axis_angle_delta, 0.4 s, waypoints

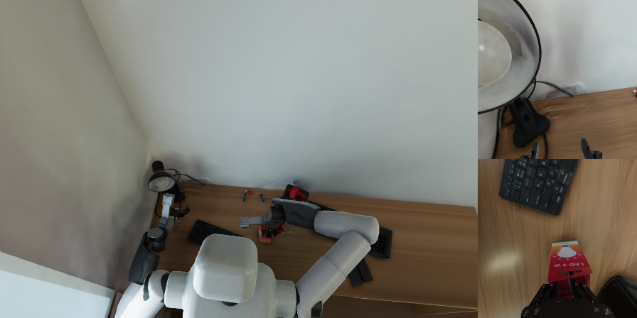R 319 -144 101, 2 4 -100, 100 5 2, 16. L 401 293 127, 81 -10 -58, -13 -99 0, 70. Camera -89 -8 1362, 54 2 -84, 9 -100 3

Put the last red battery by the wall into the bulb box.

right position: 5.2 2.0 9.6; rotation: 0.51 -0.25 -0.82 13.2; gripper: 0.7
left position: 0.0 0.0 0.0
